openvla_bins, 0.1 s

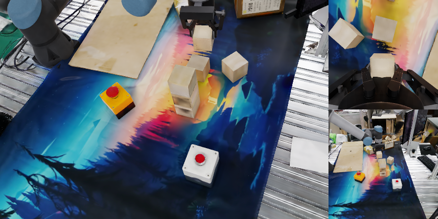R 127 -245 939, 17 51 84, -96 -10 25, 57. Camera 770, -18 -51 -84

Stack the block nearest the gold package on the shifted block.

127 125 124 128 128 128 52
